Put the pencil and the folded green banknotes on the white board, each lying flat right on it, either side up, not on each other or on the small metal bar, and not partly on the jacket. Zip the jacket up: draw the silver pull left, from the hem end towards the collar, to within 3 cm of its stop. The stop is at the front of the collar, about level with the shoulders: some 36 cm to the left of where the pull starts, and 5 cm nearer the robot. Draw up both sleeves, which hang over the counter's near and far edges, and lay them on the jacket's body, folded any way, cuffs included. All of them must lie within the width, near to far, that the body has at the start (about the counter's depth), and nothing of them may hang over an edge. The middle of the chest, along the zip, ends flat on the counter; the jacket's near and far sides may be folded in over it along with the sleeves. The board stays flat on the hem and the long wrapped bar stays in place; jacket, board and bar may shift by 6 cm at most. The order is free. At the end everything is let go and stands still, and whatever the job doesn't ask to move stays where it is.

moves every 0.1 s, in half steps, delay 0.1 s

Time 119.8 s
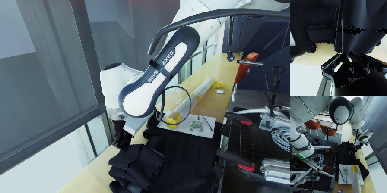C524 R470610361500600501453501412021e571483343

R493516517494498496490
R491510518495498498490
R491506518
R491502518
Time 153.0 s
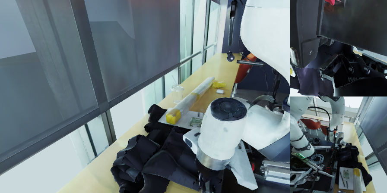C524 R537628332497599517473515405032e577463311

R496500496
R496500496
R496500496
R496500496
R496500496
R496500497
R496500497
R496500497
R496500497
R496500497
R496500497
R501468497493498490490
R505436497484498481490
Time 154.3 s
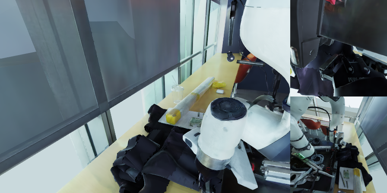C524 R537628332497599516474515405032e577462314

R499404503479500472490
R487374515476500470490
R472366529478500469490
R468374534478498469490
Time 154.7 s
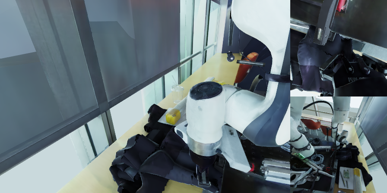C524 R536618331509599505475507403032e583454330

R455394545480498470490
R443414551480498470490
R441422552483498470490
R440424554485498470490
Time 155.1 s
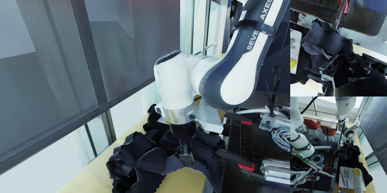C524 R527600337521598495476500403033e592448340

R438426555486498471490
R437426558487496473490
R434432564487492473490
R429438569487488473490
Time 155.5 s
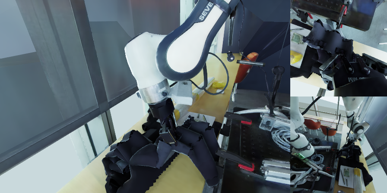C524 R516587343530595489475496403033e590450343

R429452569487486473490
R430464570487484473490
R443482560490486476490
R440512559496488482490
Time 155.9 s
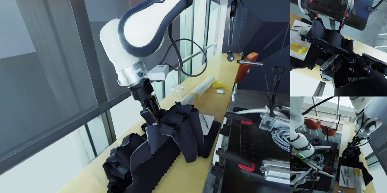C524 R504574351537591484480491402034e585458346

R435536559501488488490
R441546552504488491490
R441560552509488496490
R443566551511490499490
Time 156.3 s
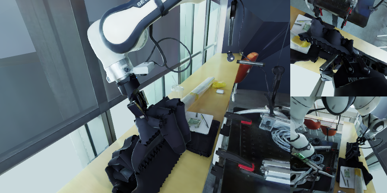C524 R494574359538591484484489402034e578470349

R454564543511492499490
R463572538512492501490
R475578530513494500490
R479580526514494502490
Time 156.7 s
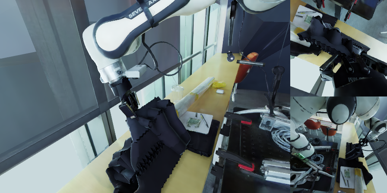C524 R485577365533593487486491401034e574478349

R487576520513496500490
R496570515513498498490
R502560513512498496490
R503554510512500496490
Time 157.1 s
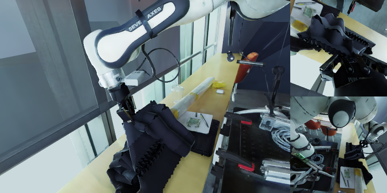C524 R481583368529595490487494401034e573482349

R504550509511500495490
R505548511512500496490
R504548512512500496490
R504544512512502496490
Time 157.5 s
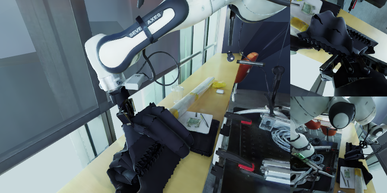C524 R480587369527596491487494401034e573484349

R506540508511502495490
R508536507511500495490
R508536507511500495490
R508534507511500495490
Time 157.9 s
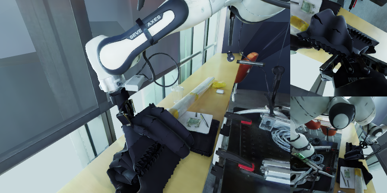C524 R479587369526596491487495401034e573484349

R508534507511500495490
R510532506510502493490
R512530505508502494490
R512526505506502495490
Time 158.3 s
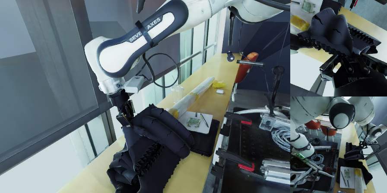C524 R479589370527596494488497401034e572485348

R512524505504502496490
R512522505
R512522505
R512522505
R512522505502502495531
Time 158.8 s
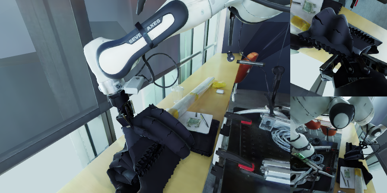C524 R479589370527596495488498401034e572485347

R512522505502502495531
R512522505502502495531
R511518504500504496523
R504506500499504498514
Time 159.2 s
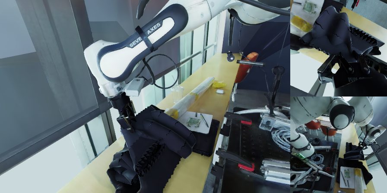C524 R480592370528596496488499401055e571486347

R500494500500504500505
R497486499
R499486498
R503490496
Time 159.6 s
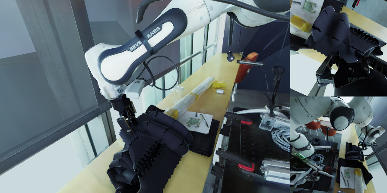C524 R480593371528596496488500401064e571488347

R506494495
R508496494
R508496494
R508496494
